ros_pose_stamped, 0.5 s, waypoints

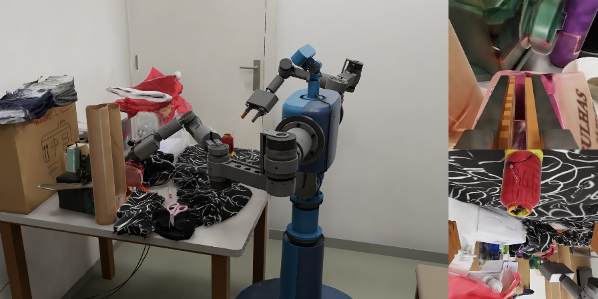R 385 -435 165, 40 66 -64, -85 52 0, 68. L 655 210 145, 73 41 -55, 49 -87 0, 5. Camera -337 1655 812, 35 -87 -34, -93 -38 0
right_pose: {position: {x: 0.3855, y: -0.4349, z: 0.1647}, orientation: {x: -0.445, y: 0.790, z: 0.207, w: 0.369}}
right_gripper: {position: 0.0680}
left_pose: {position: {x: 0.6545, y: 0.2102, z: 0.1446}, orientation: {x: -0.851, y: -0.222, z: -0.460, w: 0.120}}
left_gripper: {position: 0.0048}

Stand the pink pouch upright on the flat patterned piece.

left_pose: {position: {x: 0.6422, y: 0.2045, z: 0.1640}, orientation: {x: -0.850, y: -0.226, z: -0.459, w: 0.122}}
left_gripper: {position: 0.0000}
